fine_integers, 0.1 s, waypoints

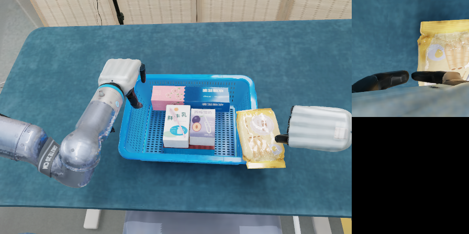R 309 -193 162, 26 12 -96, -6 99 10, 4, tips -3 101 102, -20 112 135, -24 80 87, -36 83 68, -53 81 63. L 421 162 164, 17 -32 -93, 98 -2 19, 63, tips 4 84 129, 19 137 143, 23 75 89, 35 81 71, 51 82 61. Camera 3 -1 712, 53 10 -84, 8 -99 -7
30881,-19305,16190,-600,28678,1609,419,-251,10130,10218,-2042,11216,13486,-2382,7981,8652,-3553,8271,6791,-5292,8126,6316,42107,16163,16404,20167,19146,-1425,6296,397,8369,12876,1894,13674,14288,2299,7540,8873,3475,8124,7103,5067,8165,6104

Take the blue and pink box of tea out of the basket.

31219,-18605,17375,-901,29187,1181,2449,-399,9988,10731,-2082,11671,13678,-2382,7981,8652,-3553,8271,6791,-5292,8126,6316,42591,14322,16120,20108,18884,-1224,6002,398,8367,12878,1894,13677,14288,2299,7540,8873,3475,8124,7103,5067,8165,6104
